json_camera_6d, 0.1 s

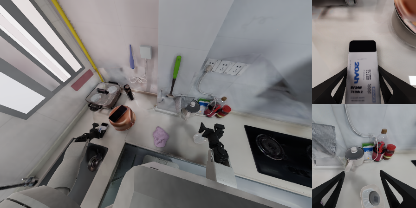R 380 155 633, 23 -56 80, 97 23 -11, 89. L -544 265 876, 14 -9 99, 97 19 -12, 69. Base. Head 14 57. Camera 1102, 0 -55 -84
{"right": {"position": [0.380, 0.155, 0.633], "rotation": [0.123, -0.797, -0.591, 0.966, 0.231, -0.111], "gripper": 0.089}, "left": {"position": [-0.544, 0.265, 0.876], "rotation": [0.181, -0.976, -0.119, 0.974, 0.194, -0.116], "gripper": 0.069}, "base": [0.000, 0.000, 0.000], "head": [0.247, 0.999]}

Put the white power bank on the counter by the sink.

{"right": {"position": [0.380, 0.156, 0.633], "rotation": [0.123, -0.797, -0.591, 0.966, 0.232, -0.111], "gripper": 0.089}, "left": {"position": [-0.545, 0.265, 0.876], "rotation": [0.182, -0.976, -0.121, 0.974, 0.196, -0.116], "gripper": 0.088}, "base": [0.000, 0.000, 0.000], "head": [0.246, 0.998]}
